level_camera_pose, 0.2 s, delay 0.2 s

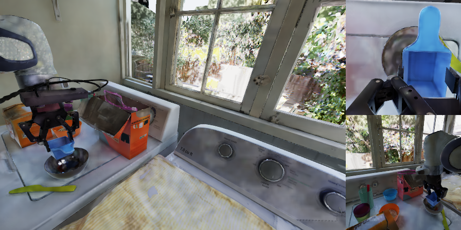R -329 309 375, 17 98 -12, -58 0 -82, 60. Camera 430, 5 40 92, 99 -12 0
R418577344517598488442500418060

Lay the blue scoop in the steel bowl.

R422575343518598488444500417020
